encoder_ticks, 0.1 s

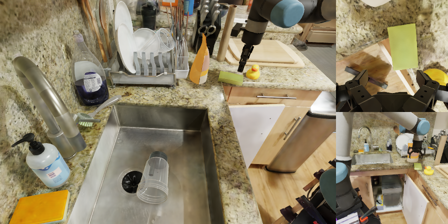R joints -203 -73 99 -116 -90 -52, 585 -98 257, 0 1 -100, 50 -87 0, 85. Camera 142 596 663, 60 -42 -68, -54 -84 3
-256,1218,3172,729,1026,1453,85

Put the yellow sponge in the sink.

-254,1284,3130,708,1026,1360,85
